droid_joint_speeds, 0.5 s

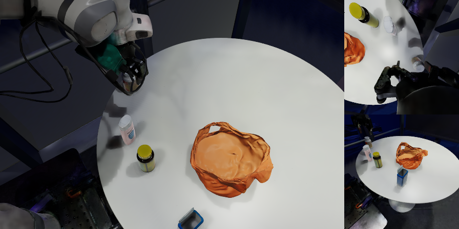R joints 15 -4 8 -129 1 125 1, 468 205 148, 2 0 -100, -38 92 0, 84. Camera 286 -314 770, 30 44 -85, 83 -55 0

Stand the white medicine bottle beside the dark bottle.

[0.06, 0.19, 0.04, 0.16, -0.03, 0.02, 0.10, 0.04]
